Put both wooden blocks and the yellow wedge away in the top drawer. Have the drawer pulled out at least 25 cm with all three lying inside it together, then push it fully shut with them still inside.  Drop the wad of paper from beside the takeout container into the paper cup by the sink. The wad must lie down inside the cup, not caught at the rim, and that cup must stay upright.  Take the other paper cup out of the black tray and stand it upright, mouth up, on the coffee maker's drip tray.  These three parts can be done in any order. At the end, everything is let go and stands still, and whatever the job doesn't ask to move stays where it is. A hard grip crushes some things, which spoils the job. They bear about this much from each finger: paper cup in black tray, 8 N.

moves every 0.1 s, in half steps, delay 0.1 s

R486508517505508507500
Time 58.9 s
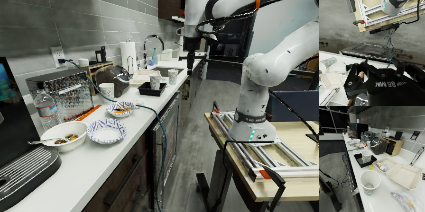C525 R542549444502599515477515404088e654468398

R474516533511516515500
R458526554519526521500
R451534569523534525500
R446538575525536527500
R444538576526538528500
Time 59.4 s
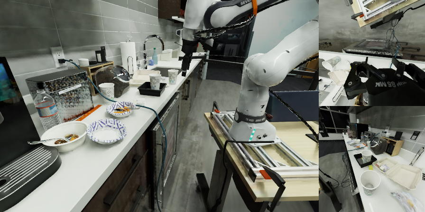C525 R535552450493597522465518408088e651466396

R444538576526538528500
R444538576526538528500
R443538575523538528500
R443538575523538528500
R440538575523538528500
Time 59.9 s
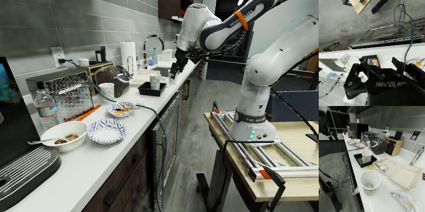C525 R525558464483590540441523423088e637461391

R440540575523538528500
R437542575522538530500
R433540574521536531500
R429538576521536531500e345484538
R426536576519536533500e361488565
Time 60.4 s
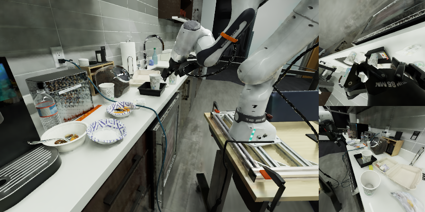C525 R516566478479577561419522445088e612455389

R420534576518536534500
R417530577518536537500e404494613
R432522563515528529500
R435518557512524526500
R443516551512522523500
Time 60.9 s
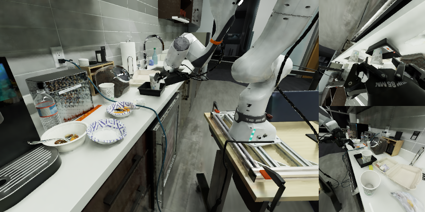C525 R508571488480566572408513462088e595454399

R450514549513520522500
R456514541511518518500
R463512537508514515500
R467510532508512512500
R472506529506510511500
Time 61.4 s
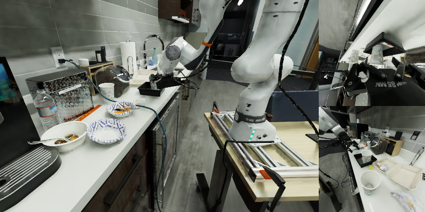C525 R501574494482560578404506474088e590455412

R475506526506510511500
R476504524508508509500
R478504523508508509500
R479502521508508509500
R481500515505506507500
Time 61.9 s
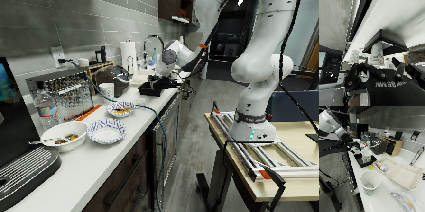C525 R499576498484556581402502479088e588456419

R484498512503502505500
R488496508
R489494506
R492492506
R492492506
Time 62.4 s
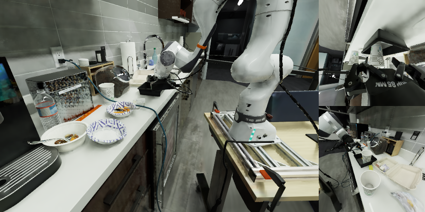C525 R498576499484556581402500480088e587457422

R493494505
R495498503
hold
hold
hold
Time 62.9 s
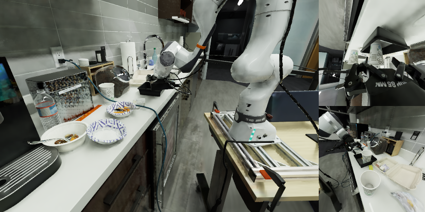C525 R497576500483554582402499481088e587457423

hold
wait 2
R499514526
R495530551
R497534553
R496542560
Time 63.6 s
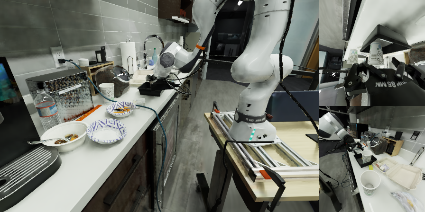C525 R496576503483553583402500480088e586458426

R494542561
R493532557
R492524552
R493516547
R493510544
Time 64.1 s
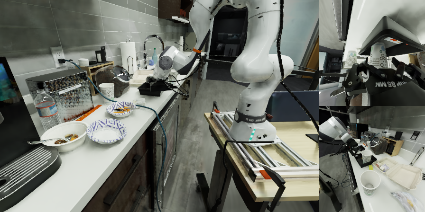C525 R495581512483554583402499481088e585462437

R494506550
R491506556
R495506543
R498508530498498493500
R501508514498498493500
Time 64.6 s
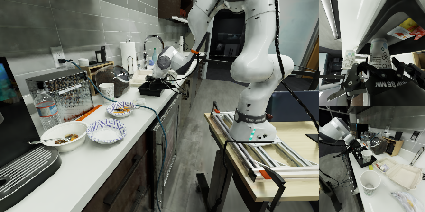C525 R493582520483553583402497482088e584465442

R502506507498498493500
R503504505500498494492
R503502505500498494492
R505502504498498496493
R503502503
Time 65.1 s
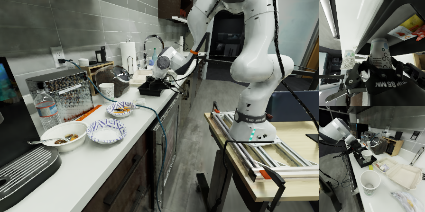C525 R493582521484554583402499481080e584465443

hold
hold
hold
hold
hold
hold
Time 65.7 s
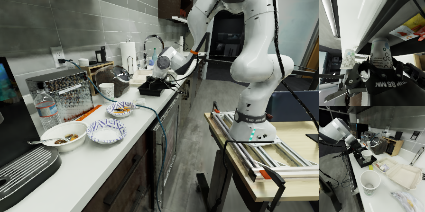C525 R493582522484554583402500481080e584465443

R501488498
R501476498
R503464500
R504454501
R507426498
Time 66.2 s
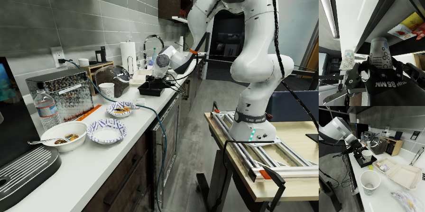C525 R493582522484556582402499481080e585465442

R508400497
R510390495
R511390494507500498500
R515420492507500498500
R516452490507500498500
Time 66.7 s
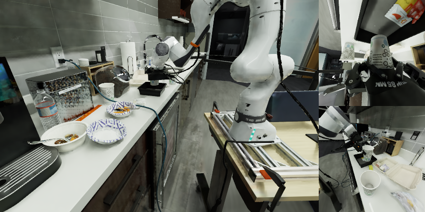C525 R491567523484556581402499481080e587461435

R519480490
R520496489
R519500490
R519496490
R515494492
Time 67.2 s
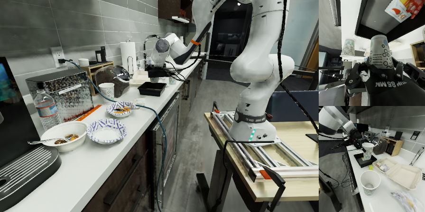C525 R492564522483555582402499481080e588459431

R511492494
R507492495
R504494498
hold
hold
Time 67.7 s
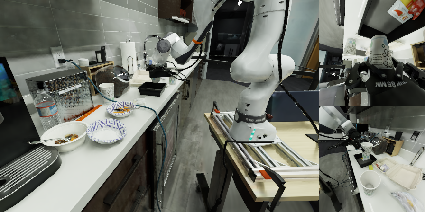C525 R494563521484554583402501480080e588458429

R497502500
R497504500
R497504500
R497504500
R497504500
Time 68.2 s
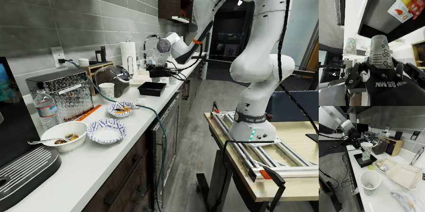C525 R494563521484554583402500481080e589458428

R497504500
R497504500
R497504500
R497504500
R496504502
R496504502
R496502502
hold
R496498502
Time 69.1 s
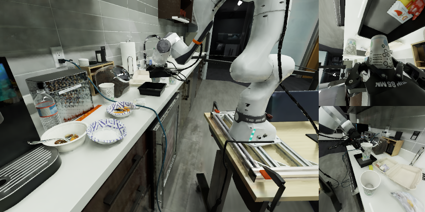C525 R494563521484554583402500481080e588458428

R496498502
R496498502
R488494474500492500500
R479492445500486500500
R478490433500482500500
R483486419503480500500
R490480411504478498500
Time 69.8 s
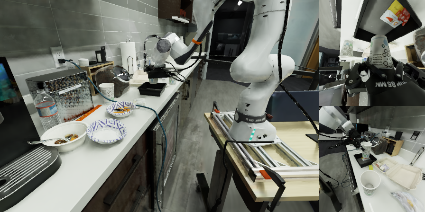C525 R489564515479556580403499475080e588458427

R493478404506478500500
R494474400507478498500
R494474400508478499500
R496474401508478499500
R496474401507478501500
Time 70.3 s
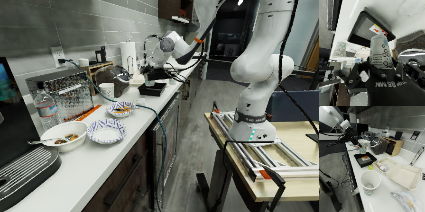C525 R483563498468556576408499462080e589456418

R496476404506478500500
R495476405506478500500
R495476405507478501500
R495478405507478501500
R495478405507478501500
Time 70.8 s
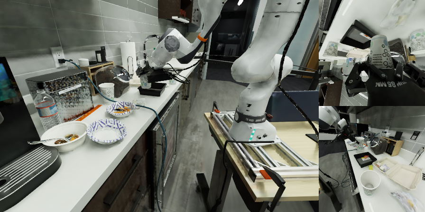C525 R478561480457556570414498448080e591455408

R495480405506478500500
R495480405506478500500e533498441
R493480407507478501500e533500447
R493482407506478502500
R492482408504478501500
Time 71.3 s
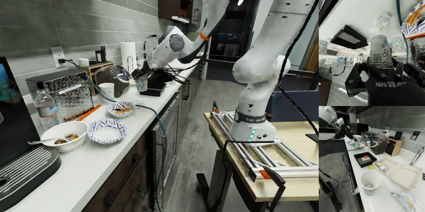C525 R473559461447556564423499436080e593454400

R492482411504478501500
R491482413504478501500
R491484410504478501500
R491486410504478501500
R489488409504478501500
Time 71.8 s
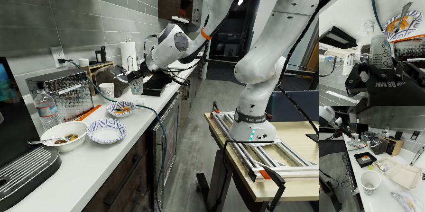C525 R468558443438556555433499426080e596455396

R489486409504478501500
R487486409504478501500
R484484409506478502500
R479484408505478504500
R478484409505478504500e507500498
